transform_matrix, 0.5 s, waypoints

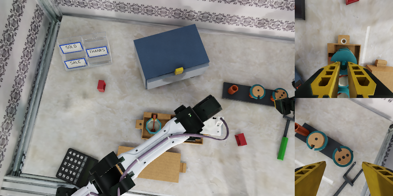R 468 -416 97, 48 21 -85, 46 -89 4, 79. L 309 -76 93, 3 -29 -96, -100 -7 -1, 13. Camera 188 83 946, 24 3 -97, 13 -99 0
right matrix: 0.747 0.461 0.480 0.468 0.412 -0.887 0.210 -0.416 0.522 0.040 -0.852 0.097; gripper: 0.079
left matrix: 0.066 -0.997 0.029 0.309 -0.955 -0.072 -0.289 -0.076 0.290 -0.008 -0.957 0.093; gripper: 0.013

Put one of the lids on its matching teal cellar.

right matrix: 0.745 0.463 0.480 0.469 0.414 -0.886 0.210 -0.416 0.522 0.042 -0.852 0.097
left matrix: 0.066 -0.998 0.014 0.309 -0.961 -0.067 -0.268 -0.076 0.268 0.004 -0.963 0.078; gripper: 0.000
